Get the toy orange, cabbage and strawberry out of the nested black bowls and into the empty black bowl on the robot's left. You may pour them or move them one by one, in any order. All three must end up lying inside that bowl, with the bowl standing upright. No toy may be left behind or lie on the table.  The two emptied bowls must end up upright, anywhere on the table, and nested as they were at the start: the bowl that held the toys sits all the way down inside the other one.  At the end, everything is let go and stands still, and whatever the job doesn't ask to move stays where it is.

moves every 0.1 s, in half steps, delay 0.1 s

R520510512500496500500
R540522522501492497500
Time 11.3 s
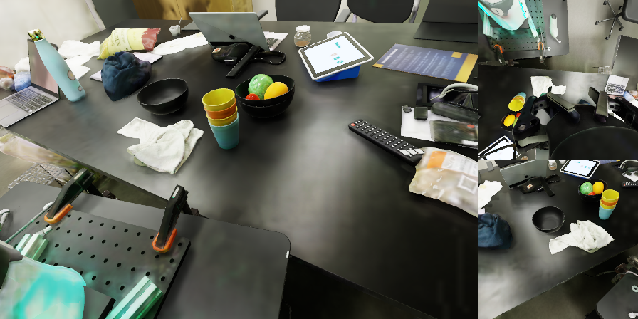C545 R410506354476597501412478542085e418416237

R577542546502486495500
R609558566503480492500
R636572584503476492500
R649580595500472491500
R657584603500470491500
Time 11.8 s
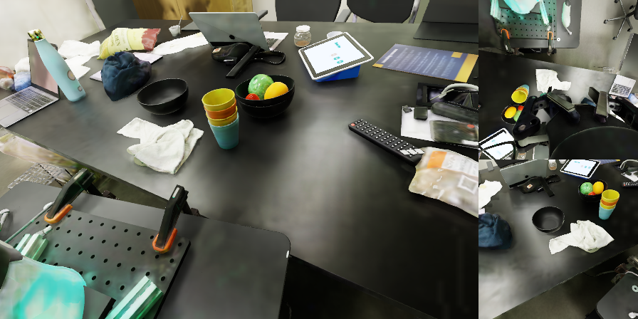C545 R424514361480598502408480534085e421414247

R657586607500470491500
R658586609500468491500
R659584611500468491500
R660584610502468490500
R661584611502468490500
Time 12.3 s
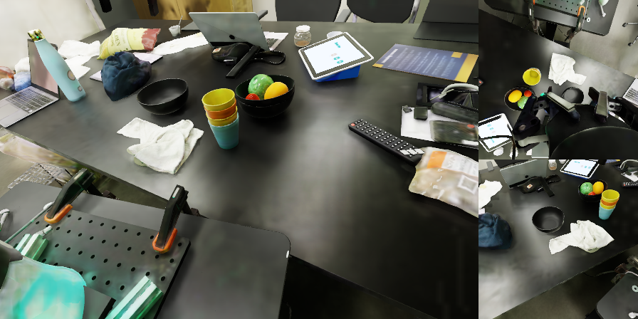C545 R452529376485599500403485517085e430412274

R663586611501468488500
R663586611501468488500
R663588611501468488500
R663590611504468489500
R662596609504468489500
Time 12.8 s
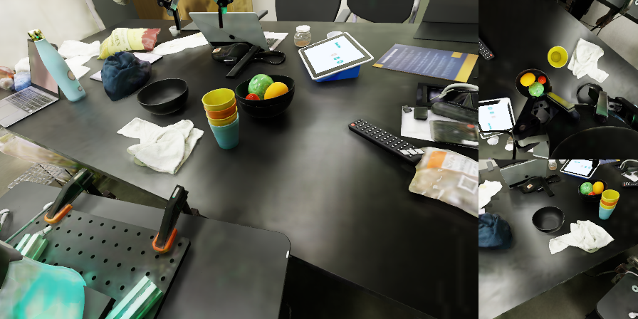C545 R479545393491600498400491499085e441421299

R661600607504468489500
R647604601503470487500
R634606594504470489500
R600596575504476489500
R574586559503480492500
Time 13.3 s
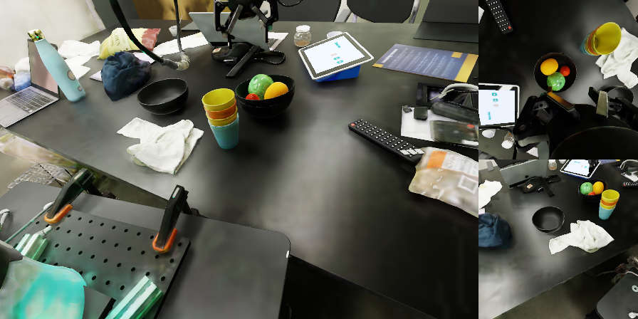C545 R504563407497600499402496483085e453438318

R547552541504486494500
R529524530503490496500
R520500521503492496500
R517490516503494496500
R513488512
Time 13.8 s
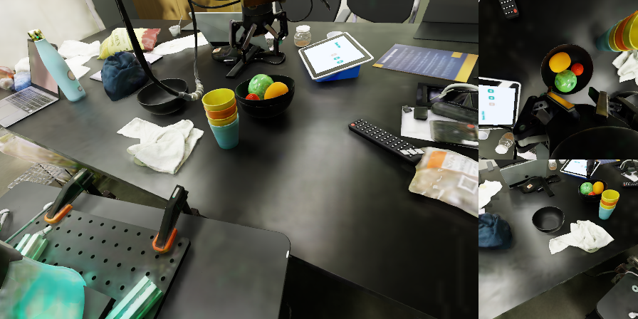C545 R510573412499600499403499477085e458448325

R511490508
R509494504
R505498502
hold
hold
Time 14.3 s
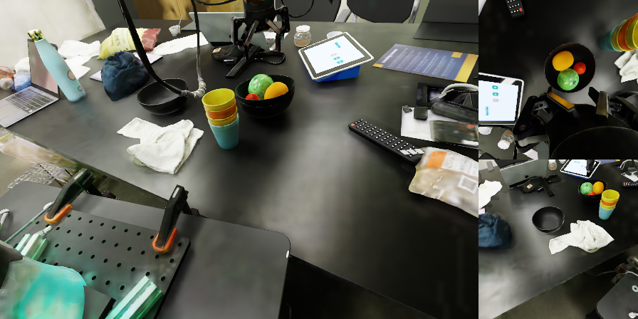C545 R512571413500600500403500475085e458448325

hold
hold
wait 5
R496526502
R493552504
R493588504
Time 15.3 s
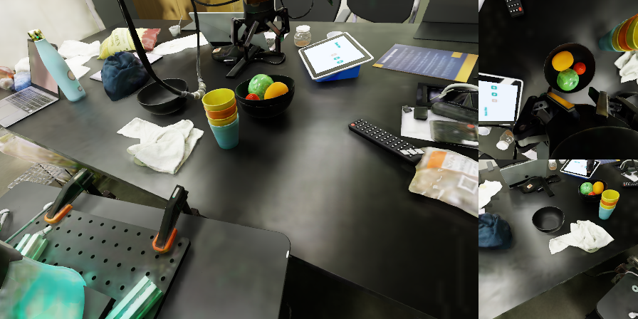C545 R511573413500600499403500475085e458449325

R494616505
R499616507
R502606508
R504584512
R504568513
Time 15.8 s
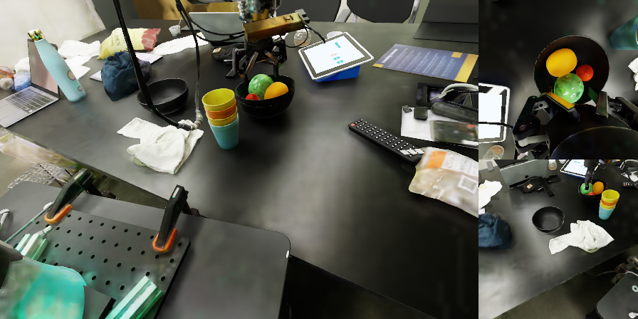C545 R509592412499600498403499474085e460458330

R504546513
R505534511
R504518509
R504508509
R502500508502504499460
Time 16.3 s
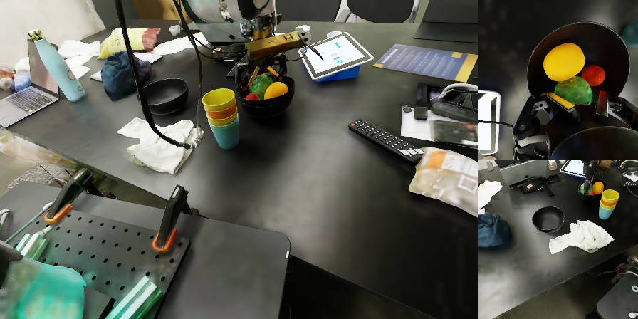C545 R510600413500600498404499474085e462464332

R502498508502502499460
R501498506502502499460
R500500504502502499460
R499500503502502499460
R499500503502502499460
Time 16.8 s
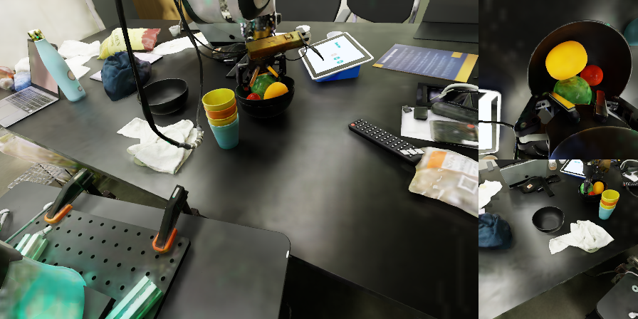C545 R510600413500600499403500474078e462465332

hold
hold
hold
hold
hold
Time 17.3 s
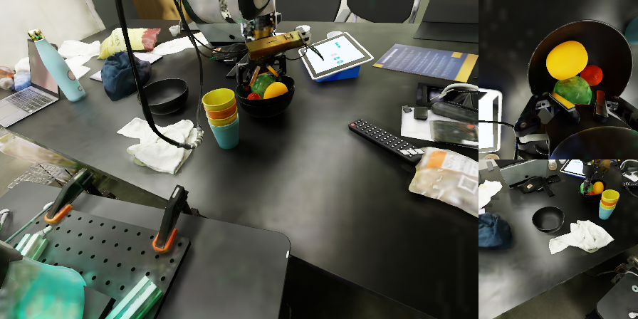C545 R510600414500600500403500474078e462465332

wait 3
R497480499
R499460498
R499418498
R498378496
R479338493
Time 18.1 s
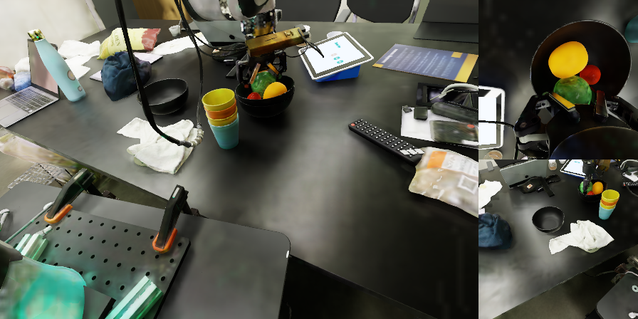C545 R511597415501600501403501475078e461462331

R458312483495500503490
R411322480493500504490
R373340479493500504490
R336382477491500504490
R320416476490500503490
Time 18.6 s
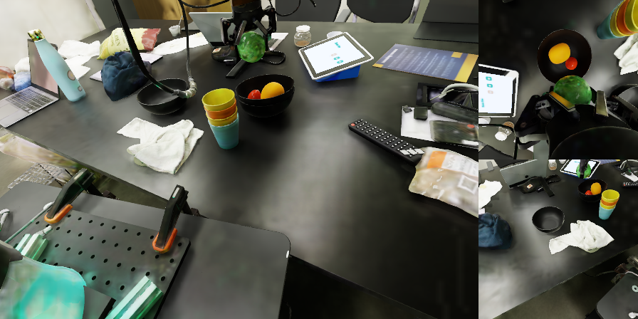C545 R501569420500600504403501475078e454447326

R316446476491500500490
R318464477491500500490
R324476479493500499490
R328484483495500498490
R334494490
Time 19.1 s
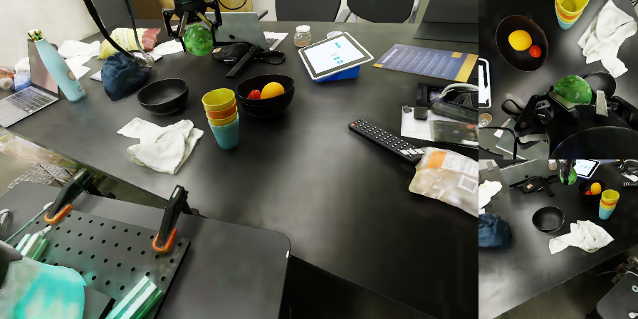C545 R465563422498600501403499475078e441437322

R338502494
R355520497
R373534497
R418546497
R457558499
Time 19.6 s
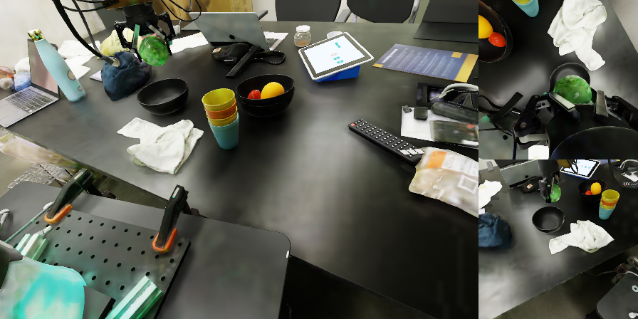C545 R433566423498600501403498475078e431437323

R491544500
R510526502
R514506502
R515494504
R516490505
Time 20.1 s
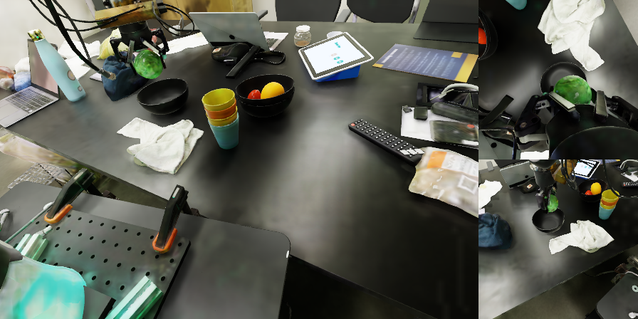C545 R428574422498600500403498476078e429440326

R515490504
R514492502
R509494500
R504496496
R500496496
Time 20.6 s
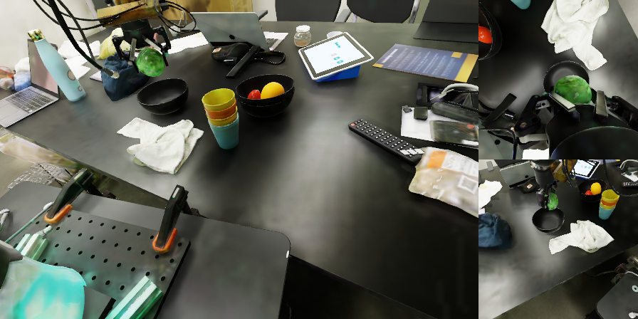C545 R430573423499600501403500475078e429440326

R499498494
R499498494
R497498495
R498498496
hold
hold
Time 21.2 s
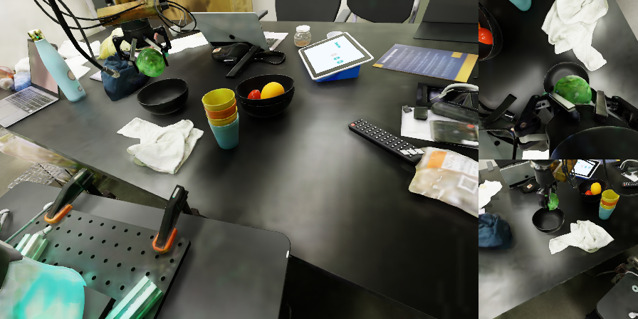C545 R430573423500600500403500475078e429440326

hold
R499524503
R498550505
R498590505
R498626510
R499638516
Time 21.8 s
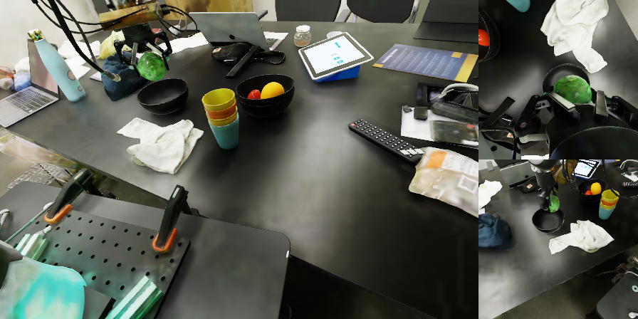C545 R430578421500600498403499475078e429442328

R500636522
R501616524
R502596526506500499490
R502568526506500499490
R504550525506500499490
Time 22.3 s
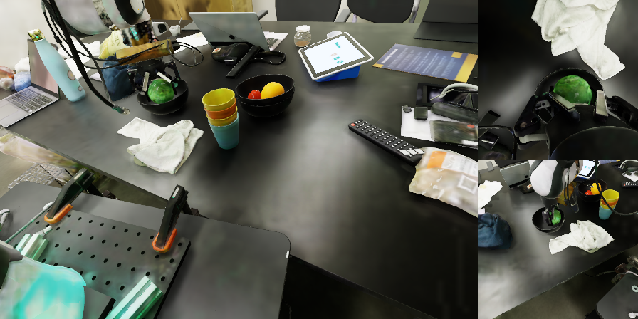C545 R430597421499600497403498475078e430453335

R503534523506500499490
R504524521508500498490
R503518519508500498514
R504518516506500499507
R503518514506500499507
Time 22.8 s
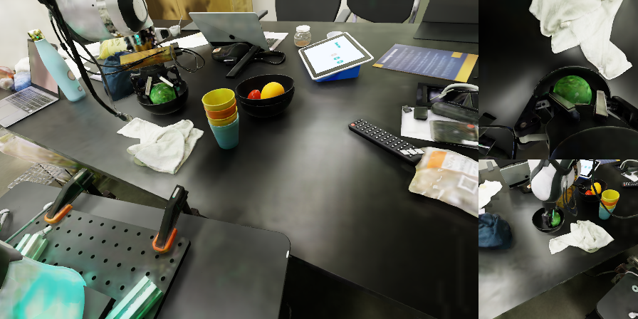C545 R430600422499600497403499475081e430456337

R502518513506500499500
R503518510
R501514506
R500508504
hold
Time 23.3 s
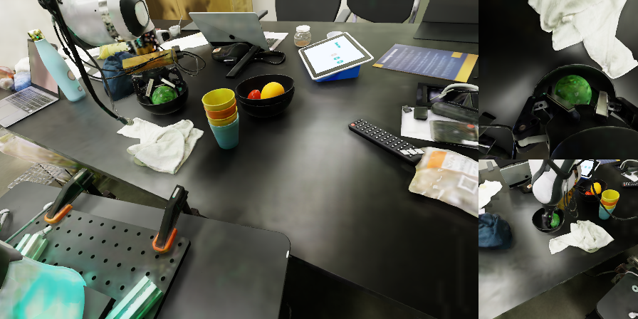C545 R430602423500600500403500475085e430458338

hold
R500496500
hold
R501498497
R501498497
R501498497
R500498496
R500498496
R500498496
R500498496
R500498496
R500498496
R500498496
R500498496
R500498496
R500498496
R499478498
R499458498
R499418498
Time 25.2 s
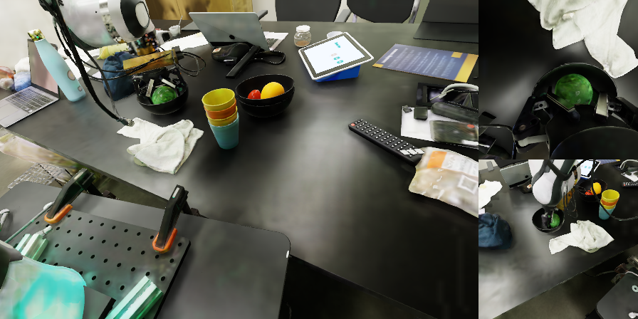C545 R430602424500600500403500475085e429457338

R499384494
R509348487497494499500
R517324480496488500500
R554330466496480500500
R591346454496474502500
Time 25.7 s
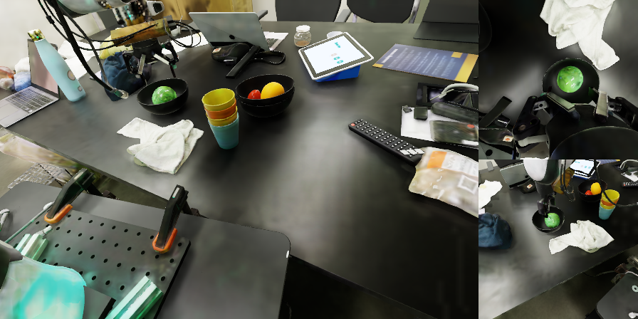C545 R431581426501600501403501474085e430446331

R630384443496470502500
R652416437496468502500
R661448437496468502500
R660468440497466504500
R656484446497466504500
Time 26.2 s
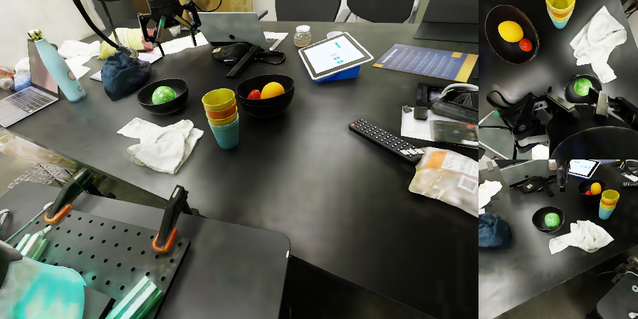C545 R458562418501600501408501461085e438434319

R656490449497466504500
R656498453499466503500
R655500456499466503500
R656510459500466504500
R660518467500468504500
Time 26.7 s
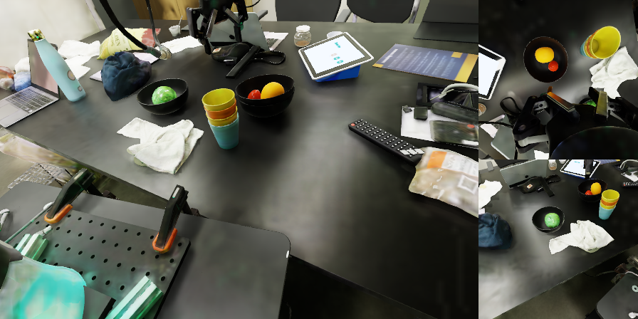C545 R490561407502600500416501446085e449433315

R648538477500470504500
R634556486500472504500
R592570501500474504500
R560576512500478504500
R530558525502484504500
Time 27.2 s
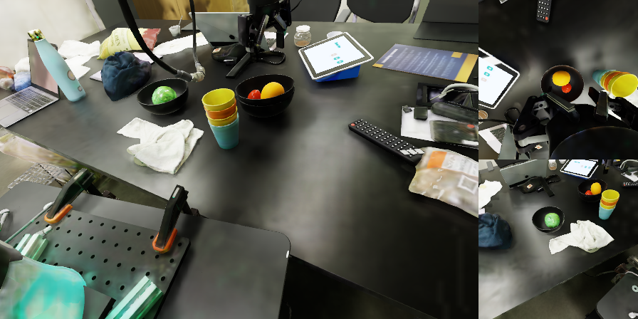C545 R515567397501600498424500435085e459437314

R513538531505488502500
R510518533505490502500
R508508530507492501500
R510504529507492501500
R508504525505494502500
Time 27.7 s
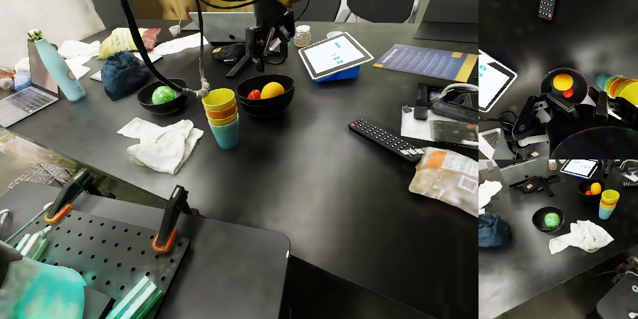C545 R517572398500600498427499432085e462441317

R506506521505494502500
R505508515
R504508509
R502506504
hold
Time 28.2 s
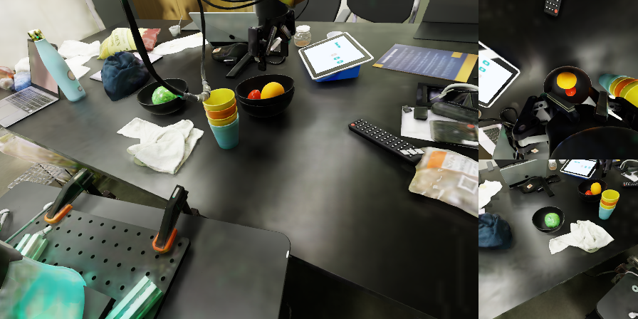C545 R518573401500600500429500430085e463443317

hold
R496496500
R497496499
R498496496
R498496496
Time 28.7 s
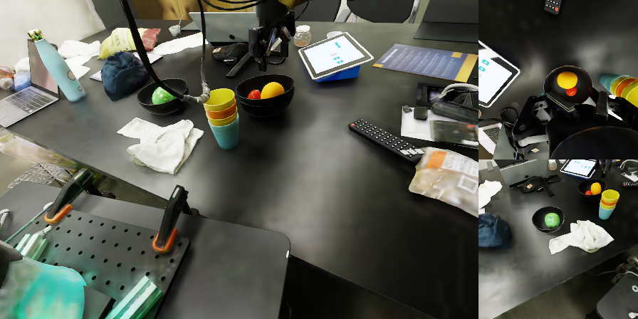C545 R518573401499600500429500430085e464444318

R498496496
R498496496
R498496496
R495520498499506498500
R492546502499512498500
R490584503499516498500
R491618504497520499500
R495626503497516499500
R500622504499512498500
R507600510498508496500
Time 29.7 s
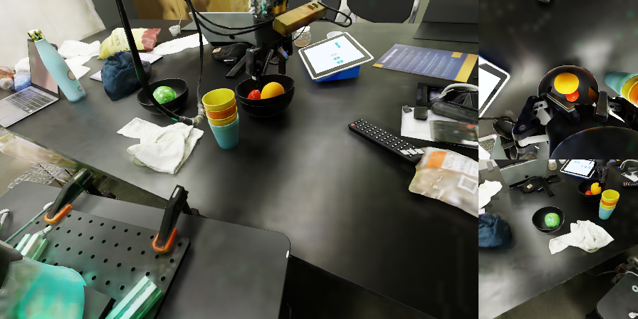C545 R515587401498600500425499434085e465449321

R510580511498506496500
R511556513498506496500
R511540513
R510526511
R509516509
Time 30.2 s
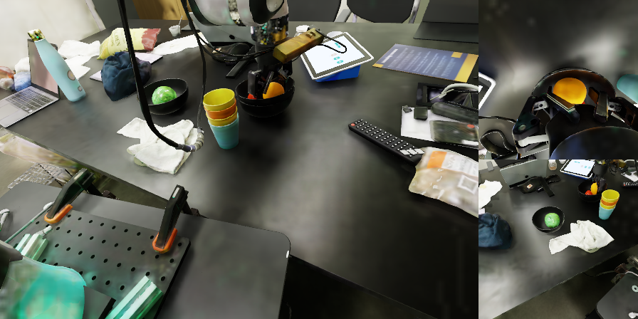C545 R515599401498600500424499435085e468458325

R506512508500504496460
R505510506498504496460
R504510504498502496460
R504510503499502498460
R502510499499500498460
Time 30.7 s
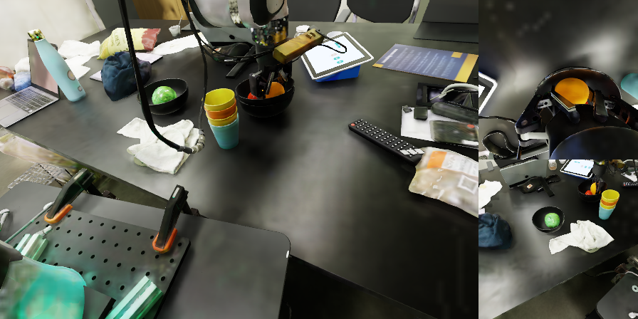C545 R516599402499600500423500436071e468459326

R501510497500500500460
R500508496500500500460
R500508496
R500508496
R500508496
R500508496
R500508496
R500508496
R500506496
R500506496
R500506496
R500506496
R500506496
R500506496
R500506496
R500506496
R500506496
R500506496
R500506496
R500486496
R500464496
R500420496
R500376496
R480328501498502501490
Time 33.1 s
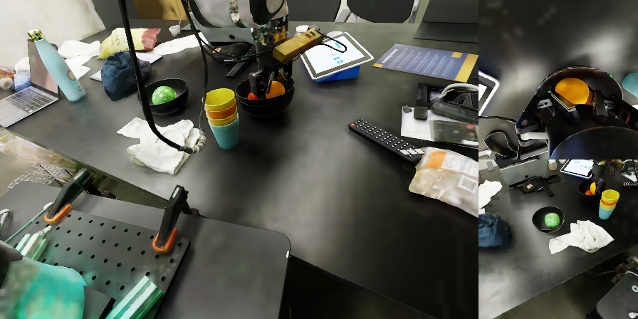C545 R517598403500600501423501437071e467458326

R457294499496504502490
R407300506495508503490
R361322514495508503490
R326366523496508504490
R308402527495508503490
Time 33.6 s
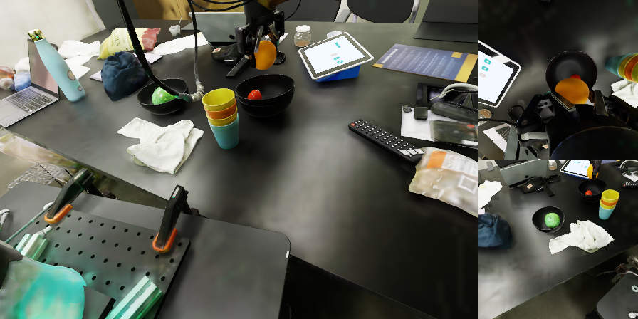C545 R509571411501600502420502440071e459445321

R306434528493508504490
R312452527495508503490
R318462531494510501490
R326466532494510501490
R327470533494510501490
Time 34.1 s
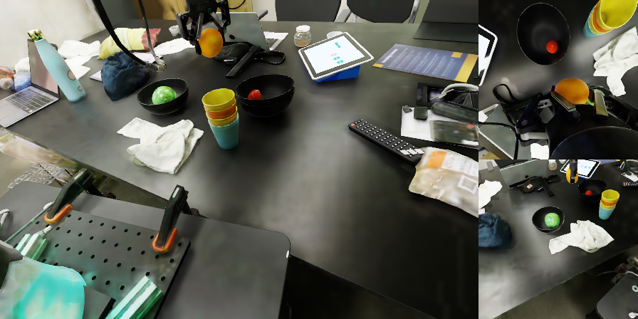C545 R473564423500600502416501445071e445439323

R330472541496508500490
R334482548495508498490
R335494554495508498490
R350516553495508498490
R365532552495508498490
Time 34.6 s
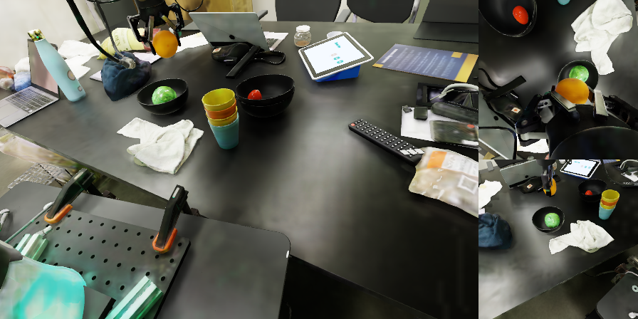C545 R439564432499600502413501450071e434442327

R409544537495508498490
R445548525495506498490
R480528514496504500490
R503504510
R508484507
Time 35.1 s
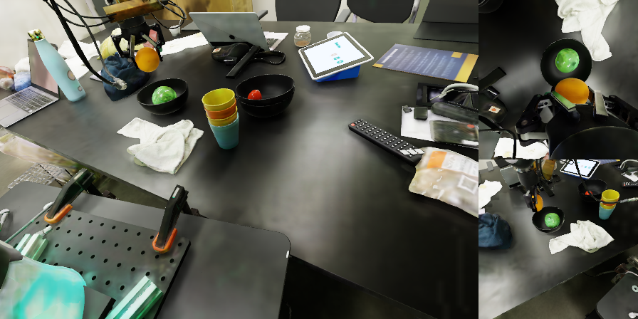C545 R423575438499600500411500454071e428451334

R507472505
R504470500
R504472498
R501476493
R502480490
